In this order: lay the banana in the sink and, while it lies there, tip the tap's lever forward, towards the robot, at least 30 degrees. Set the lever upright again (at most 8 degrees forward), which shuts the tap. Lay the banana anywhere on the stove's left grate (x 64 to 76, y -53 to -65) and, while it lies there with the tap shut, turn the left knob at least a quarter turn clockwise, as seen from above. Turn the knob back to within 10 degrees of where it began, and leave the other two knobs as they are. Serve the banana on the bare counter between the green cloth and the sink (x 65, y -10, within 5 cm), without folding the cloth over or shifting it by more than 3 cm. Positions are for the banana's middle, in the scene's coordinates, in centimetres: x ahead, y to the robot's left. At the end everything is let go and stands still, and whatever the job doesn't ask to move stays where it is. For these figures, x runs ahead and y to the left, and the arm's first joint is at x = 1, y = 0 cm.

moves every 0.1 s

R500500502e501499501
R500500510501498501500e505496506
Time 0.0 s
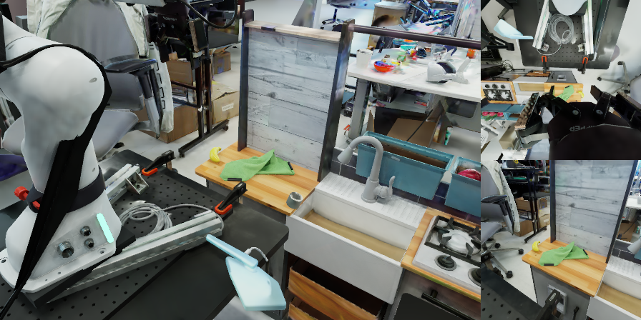C532 R468571454504600501418503558085e397480358

R500500521503495503500e511491512
R499501536505491504500e519485522
R499501553508487506500e529479533
R500502567509484507500e538474545
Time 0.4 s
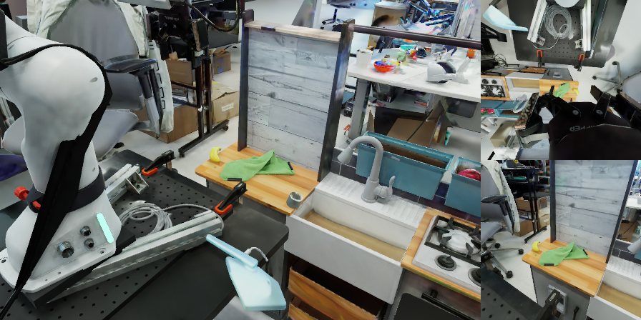C532 R467571461501600507414498551085e400477361

R501506579510482508500e546472556
R503511589511481508500e552472568
R505517597512481508500e557475578
R508525603513481507500e561481587
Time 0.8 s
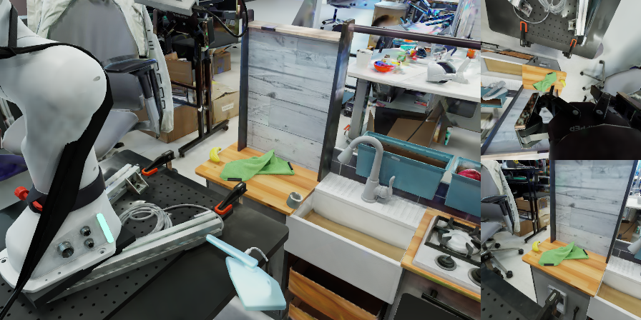C532 R467574484493598519407486535085e411471376

R510534607513482506500e563489595
R512543608513483505500e562499601
R513554607513484503500e561510605
R515564603513486501500e557521606
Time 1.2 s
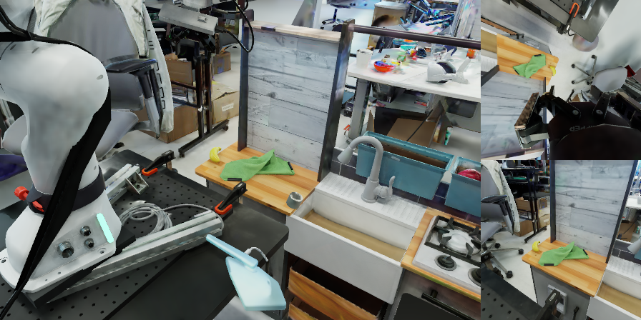C532 R469585511485594530404479518085e426470400

R516575597512488499500e554533605
R516584588510490497500e548543603
R517592577508491495500e542553598
R516598566507493493500e535560592
